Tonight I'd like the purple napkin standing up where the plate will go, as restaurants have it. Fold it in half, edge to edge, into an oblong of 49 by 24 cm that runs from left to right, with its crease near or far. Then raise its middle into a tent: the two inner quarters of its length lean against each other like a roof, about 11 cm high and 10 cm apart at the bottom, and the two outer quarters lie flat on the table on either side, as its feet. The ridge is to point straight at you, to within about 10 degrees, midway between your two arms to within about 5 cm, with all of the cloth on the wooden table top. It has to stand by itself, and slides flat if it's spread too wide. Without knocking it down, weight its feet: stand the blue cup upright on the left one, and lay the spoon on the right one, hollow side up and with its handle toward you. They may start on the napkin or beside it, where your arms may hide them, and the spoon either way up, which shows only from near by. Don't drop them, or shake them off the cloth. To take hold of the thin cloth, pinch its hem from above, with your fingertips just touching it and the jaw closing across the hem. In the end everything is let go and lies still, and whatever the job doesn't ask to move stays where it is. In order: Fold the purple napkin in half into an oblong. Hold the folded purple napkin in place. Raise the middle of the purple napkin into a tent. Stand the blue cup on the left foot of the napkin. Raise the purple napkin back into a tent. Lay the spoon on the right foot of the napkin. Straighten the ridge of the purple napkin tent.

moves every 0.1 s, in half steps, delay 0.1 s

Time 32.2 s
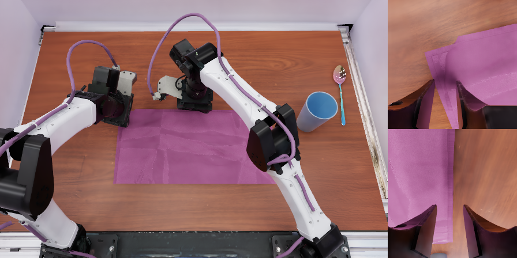C567 R503704357491599505500495600036 L440709348509591540597502475026

L502520502
L502520500
L502522500
L502524500
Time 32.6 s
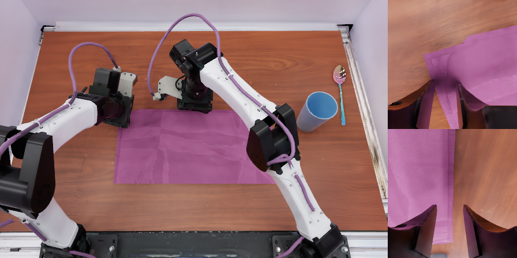C567 R503704357491599504500496600036 L440710348509591541597502475026

L502522500
L500500500500500500500
L500500500
hold
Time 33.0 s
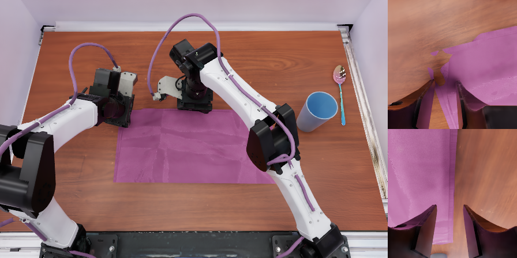C567 R503704357491599504500496600036 L440711349509590542597502475026

hold
L501498496
L501494494496498499500
L501490494494496497500
L501488492494496497500
L501490492494496497500
L501492492494496497500
L501494492494496497500
L501496492494496497500
L501496492494496497500
L501494492494496497500
L501494492494496497475
L501496492494496497475
L501496490494496497485
L501496492494498497491
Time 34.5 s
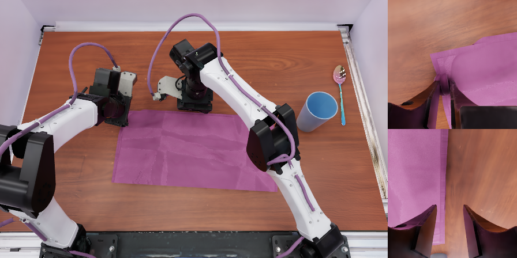C567 R503704357491599504500496600036 L440710349509590542597502476011

L503496494496498497491
L503496496496498497491
L504496499
L504496501
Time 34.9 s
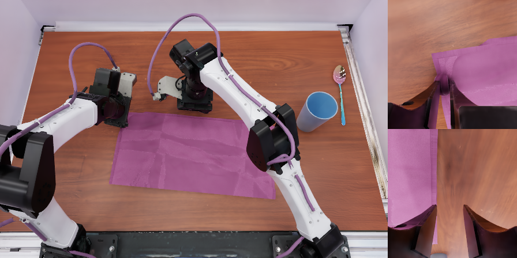C567 R503704357491599504500496600036 L440710347508592539597501477010

L504496503
L503496505
L501496506
L501496506
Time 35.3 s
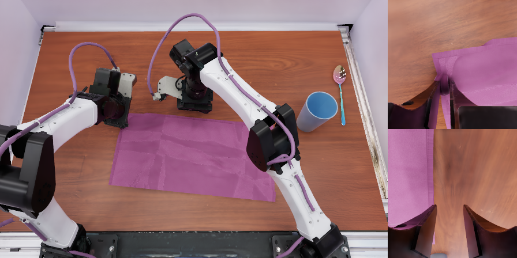C567 R503704357491599504500496600036 L440710347509592539597500477010

L501496506
L501496506
L501496506
L501496506
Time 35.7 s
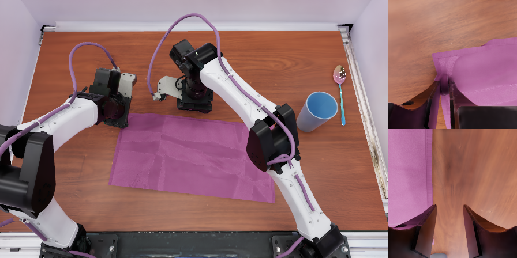C567 R503704357491599504500496600036 L440710347509592539597500477010

L501496506
L501496506
L499498506
L499498504
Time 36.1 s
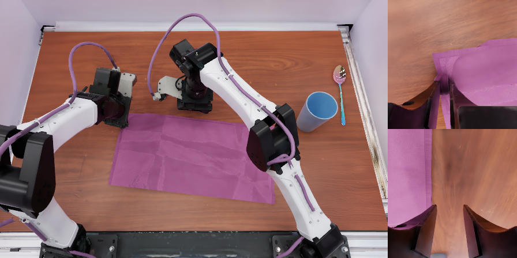C567 R503704357491599504500496600036 L440710347509592539597500477010

L499498504
L499498504
L499498504
L499498504
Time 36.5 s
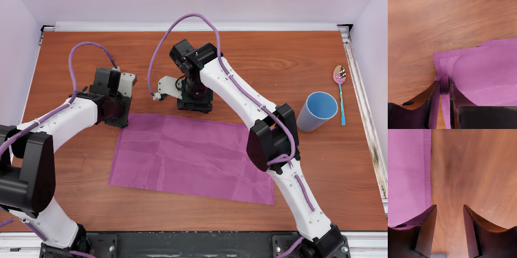C567 R503704357491599504500496600036 L440710347509592539597500477010

L501498504
hold
hold
hold
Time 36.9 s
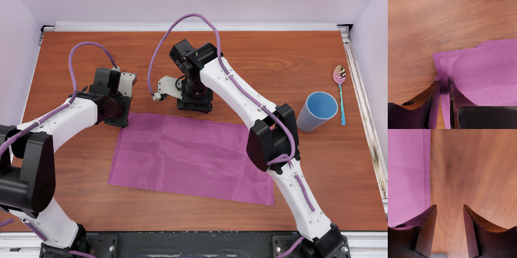C567 R503704357491599504500496600036 L440710347509592539597500477010

hold
hold
L500496500
L500492500
L500480498
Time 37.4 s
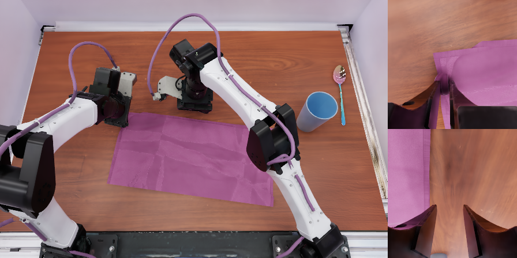C567 R503704357491599504500496600036 L440710348509591540597500477010

L503468496
L505454491
L508446485
L509448481
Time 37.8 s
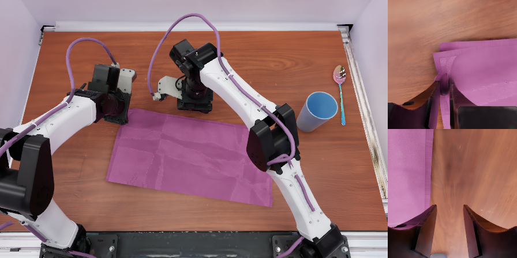C567 R503704357491599504500496600036 L441704349510590542597500476009

L507452477494498503492
L504468474492498503492
L500480474492498503492
L495492477492498503492
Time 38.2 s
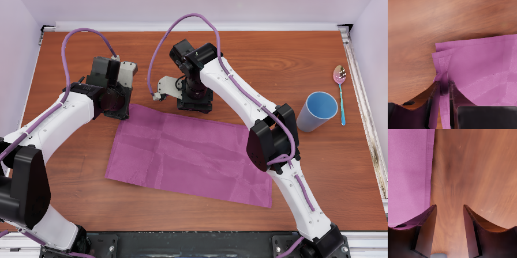C567 R503704357491599504500496600036 L443697349511590543597499475009

L495498479492498503492
L494500483494498503492
L496500487495498503493
L496500487495498503493
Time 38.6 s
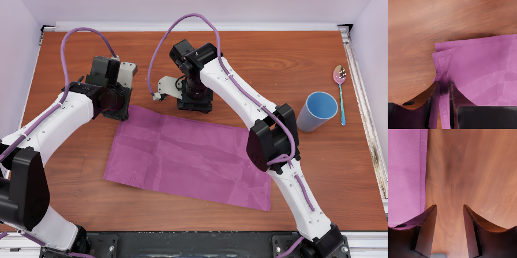C567 R503704357491599504500496600036 L443697348511590541597499475009

L496500487495498503493
L495500489
L497498494
L497498495
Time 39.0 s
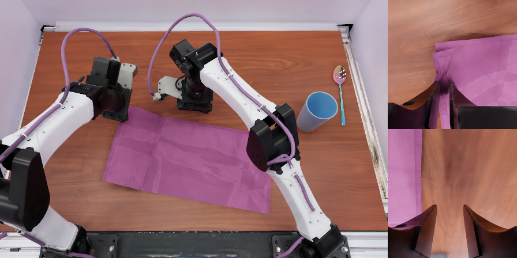C567 R503704357491599504500496600036 L443697346510591540597500476009

hold
hold
hold
hold
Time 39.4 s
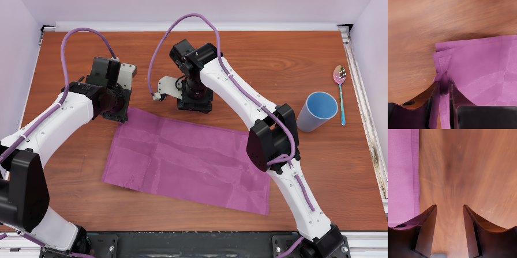C567 R503704357491599504500496600036 L443697346509591540597500476009

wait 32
L500504502
L498508502
L495516503500496500493
L494526503
L490538503498492500493
L486550498496490499493
L480560495494486501493
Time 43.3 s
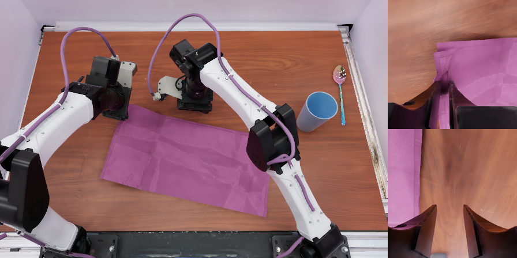C567 R503704357491599504500496600036 L443697348510590543597500477009

L475566494492482501493
L470562496492478503493
L468558498494476503493
L468552500494476503493
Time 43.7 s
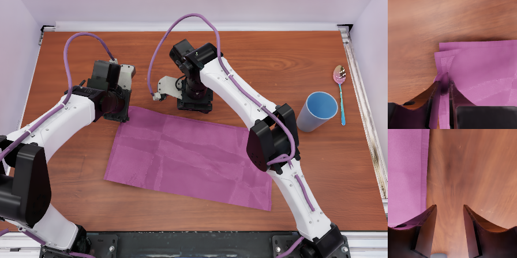C567 R503704357491599504500496600036 L441702349508590543598500483009

L466550497494476501493
L466548495492476503493
L467548493492476503493
L471544492492480503493
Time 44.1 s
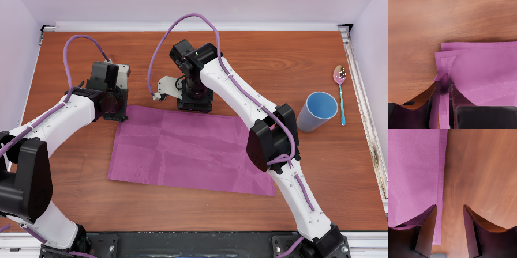C567 R503704357491599504500496600036 L439705350505590544600499491009

L475540491492484503493
L477536489492488503493
L480534487492490503493
L482534485492492503493
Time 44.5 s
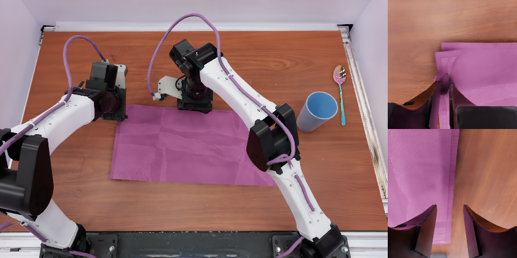C567 R503704357491599504500496600036 L438706351503590544600499495009

L482534485492492503493
L482534485492492503493
L484532484492494503493
L489520488494496503493
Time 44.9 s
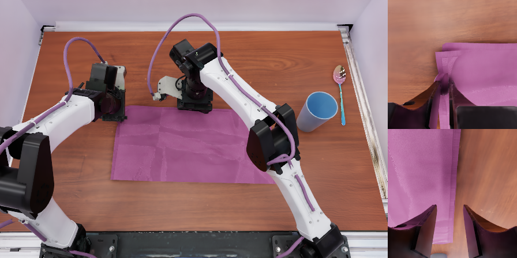C567 R503704357491599504500496600036 L436709350501591542600500498009

L495506493
L500498500
hold
hold
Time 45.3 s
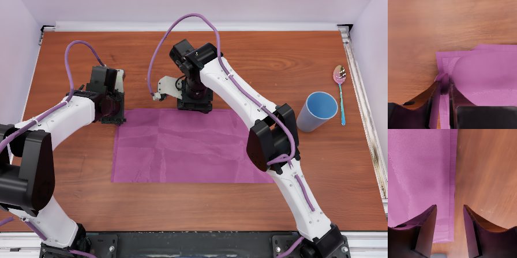C567 R503704357491599504500496600036 L436710349500591541600500498009

L500498500500500500519
L502498500500500500519
L502498500500500500517
hold
hold
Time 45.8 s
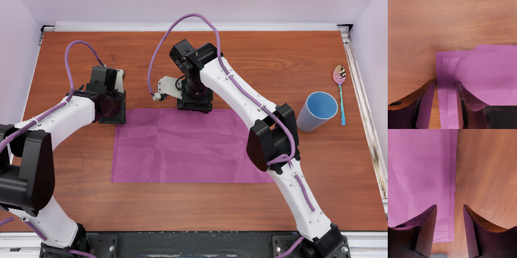C567 R503704357491599504500496600036 L436710349500591541600501499026

hold
hold
L502492500
L502486500
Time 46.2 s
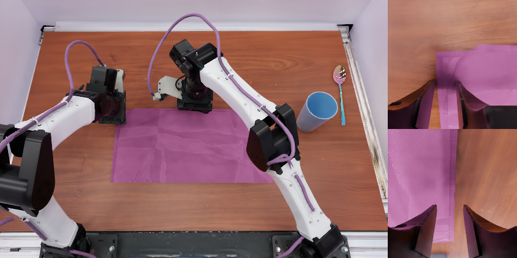C567 R503704357491599504500496600036 L436710349500591541600501499026

L502468500
L500452500
L493418505503494492500
L484390510506488485500
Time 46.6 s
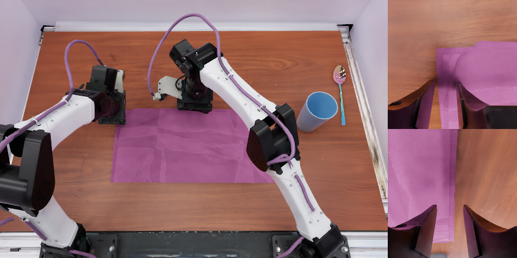C567 R503704357491599504500496600036 L435708348499592538600501499026

L468354510510476471513
L455336506511468461513
L449328489511462451518
L451328475510460445510
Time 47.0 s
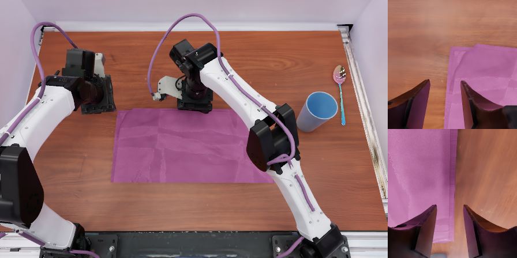C567 R503704357491599504500496600036 L427688351504589545598488515041

L460330456508462443516
L467330447508464441510
L479330433510466441512
L486330423512468439507
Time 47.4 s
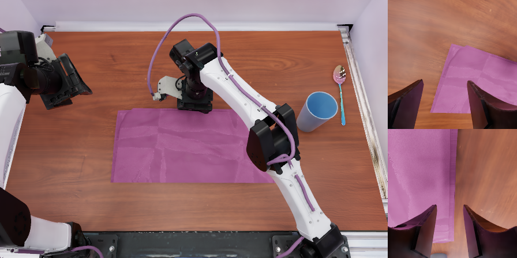C567 R503704357491599504500496600036 L416664347513584553586464535058

L499342421514472443506
L507354422513476447500
L519388438510486459500
L523416449507492467500
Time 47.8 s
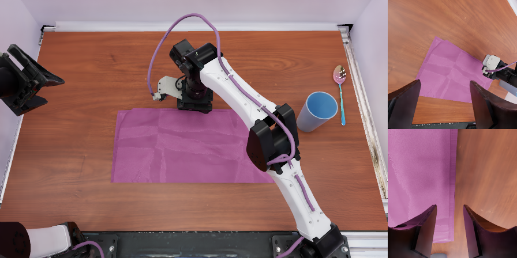C567 R503704357491599504500496600036 L411643337519576562569444546064

L527450467505498476500
L523468479504502482500
L520474487506504489500
L516476490505504493500
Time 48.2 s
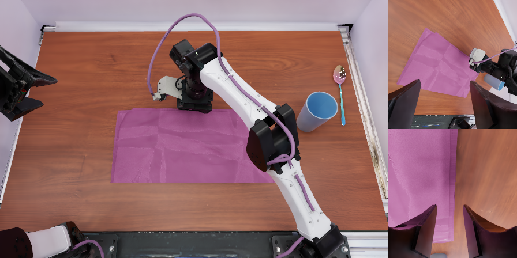C567 R503704357491599504500496600036 L413640334524575562563440548064

L513476492507504495500
L513476494507504495500
L511476495508504497500
L506480497506504497500
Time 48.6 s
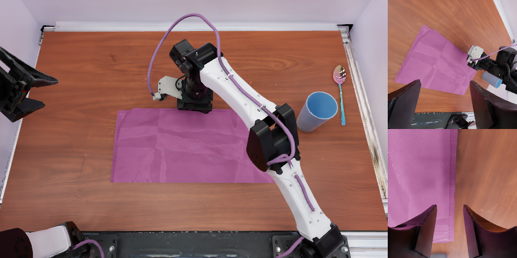C567 R503704357491599504500496600036 L414639334526574563563438547064

L504488499
L500496500
hold
L500504502
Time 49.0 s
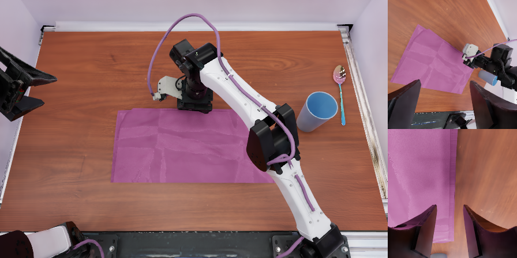C567 R503704357491599504500496600036 L415636333527572564562436545064

L498504502
L498504502
L498504502
L498504502
L498504502
L498504502
L498504502
L498504502
L498504502
L498504502
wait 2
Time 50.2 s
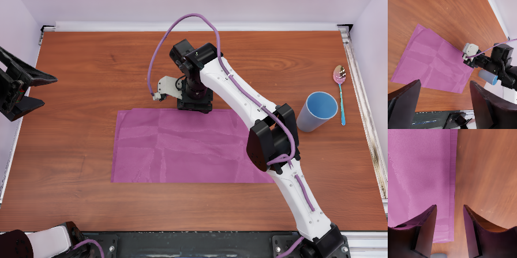C567 R503704357491599504500496600036 L415637333527572564562436545064

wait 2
R498506500495500505500
R496512501493500509500
R494514499490500511500
R494518501490500513500
R494524501490500513500
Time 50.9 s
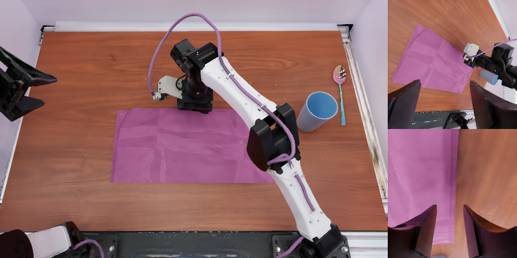C567 R503705357488599502501498600036 L415637333527572564562436545064

R492522501492498511500
R492524499495498509500
R492530499495498507500
R492532497495498505500
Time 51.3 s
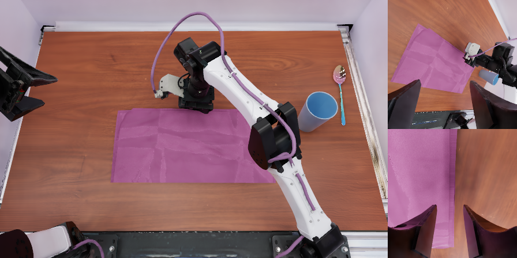C567 R503707356486599500500500600036 L415637333527572564562436545064

R492526501497500506500
R492526503499500506500
R494528499
R494526499
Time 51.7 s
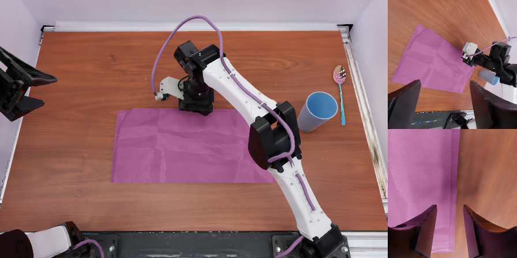C567 R503709356486599499500501600036 L415637333527572564562436545064

R494520503
R491516505501500506500
R492518503499500506500
R494520501
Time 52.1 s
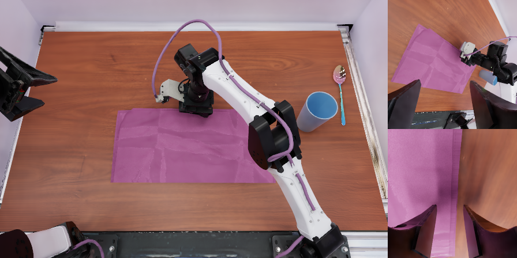C567 R503712356486599500500500600036 L415637333527572564562436545064

R494522501
R494520501
R494518501
R500500500500500500500
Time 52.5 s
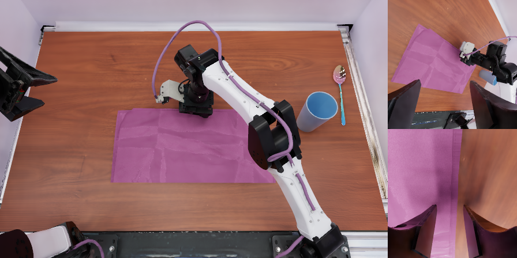C567 R503712356485599500500500600036 L415637333527572564562436545064

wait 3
R498496500
R496492501499500504500
R494488501499500506500
R492486503499500508500
R492488503499500508500
R492492501499500508500
R494496501499500506500
R494500499
R496498499
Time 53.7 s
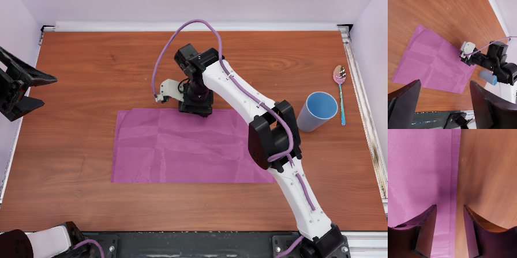C567 R502711357485599500500500600036 L415637333527572564562436545064

R496498499
R496498499499500506464
R496500499499500506464
R496498501499500506477
R496496501499500504493
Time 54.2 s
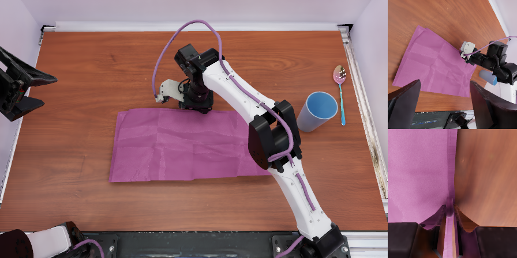C567 R502712357484599499500501600009 L415637333527572564562436545064

R496494501499500504493
R496494501499500504493
R496494501
R496494501
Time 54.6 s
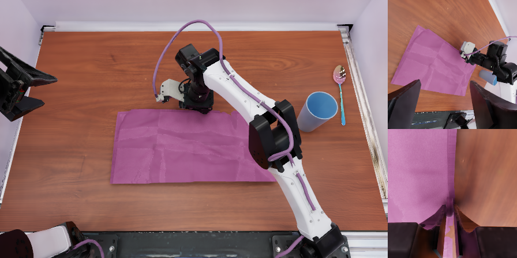C567 R502712357483599499500501600009 L415637333527572564562436545064

R496494501
R496494501
R496494501
R496494501
R496494501
R496496499
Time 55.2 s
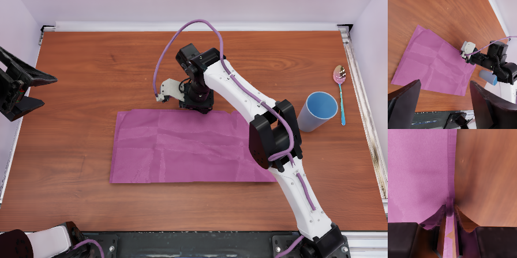C567 R502712357482598499500501600009 L415637333527572564562436545064

hold
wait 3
R502498500506500499493
R502498500512500498493
R502498502527500498493
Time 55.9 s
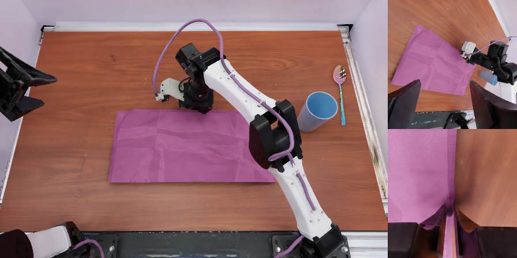C567 R502711357481598500500500600009 L415637333527572564562436545064

R501498504539500497493
R497496510553500497493
R489494519563502501493
R486488528560504502493
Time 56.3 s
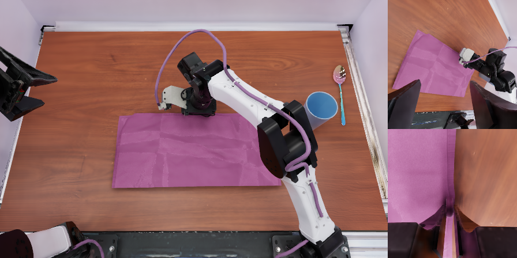C567 R504711353482597514498485599009 L415637333527572564562436545064

R487482535554506503493
R489478537539506507493
R493476533529508510493
R496476526520508517493
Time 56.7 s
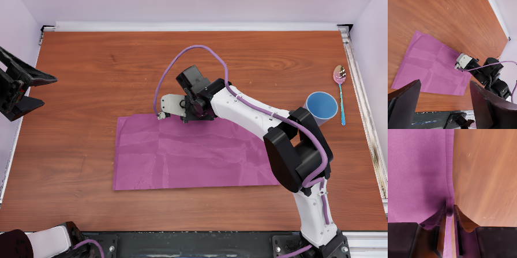C567 R502710355480593530498469595009 L415637333527572564562436545064

R501480520515506522493
R504486515510506528493
R506488515508506531493
R504486517508506533493
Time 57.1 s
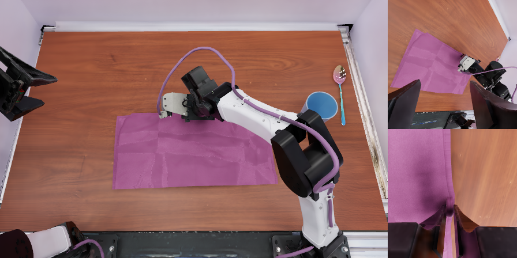C567 R502708355470589534501465594009 L415637333527572564562436545064

R502486514505506535493
R498484512505506537493
R499482510502504541493
R497478508502504543493
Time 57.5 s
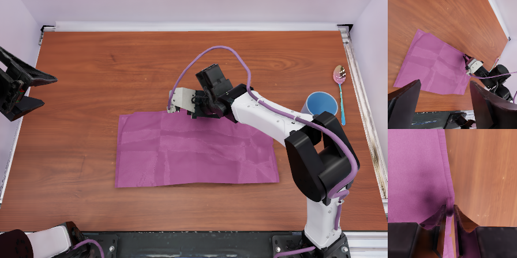C567 R504705356457583535508465593009 L415637333527572564562436545064

R497476508502502547493
R493474505501502549493
R491474505501502551493
R490474503499500552493
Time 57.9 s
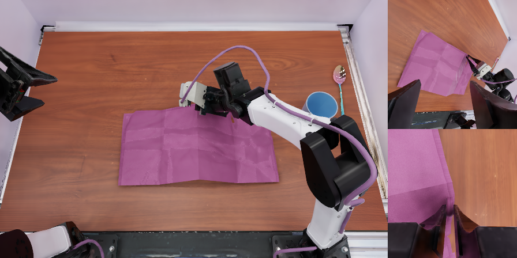C567 R505701357442573537516467593009 L415637333527572564562436545064

R486474502499500554492
R486474498499498554492
R484476496497498554492
R483478494497498554492
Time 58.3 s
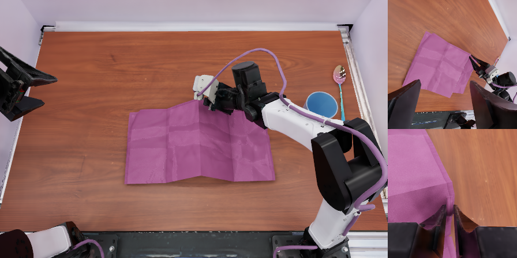C567 R505696358427557538524470592009 L415637333527572564562436545064

R483478494495498554492
R483480492495498554492
R483482492493498552492
R482486496495498552492
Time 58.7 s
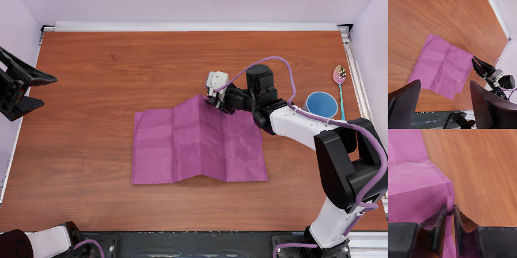C567 R504692357415538536530478593009 L415637333527572564562436545064

R484490500497498552492
R488496502497500550492
R490496503498500546492
R492494501499500536492
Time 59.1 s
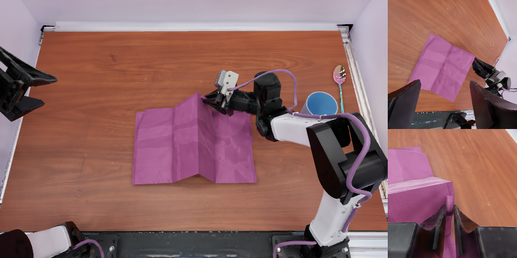C567 R501690358408518535533487593009 L415637333527572564562436545064

R494496499498502528492
R500500500498502518492
R504504501498504512492
R506514503497504506492
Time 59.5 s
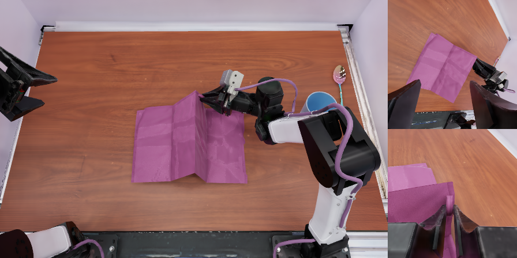C567 R500687357406508533532489594009 L415637333527572564562436545064

R508522503495506503492
R508526503494506501492
R508526501494506501492
R506516503496506499492
